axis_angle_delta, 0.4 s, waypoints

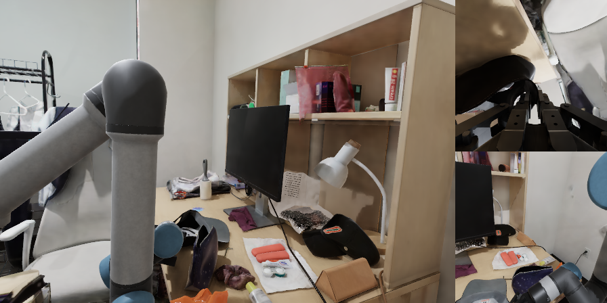R 496 285 47, 31 89 -35, -86 41 29, 8. Camera 223 -489 431, 55 82 -12, 83 -55 3

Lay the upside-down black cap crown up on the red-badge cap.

position: -0.5 -1.6 12.2; rotation: 0.44 -0.88 -0.16 1.3; gripper: 0.0
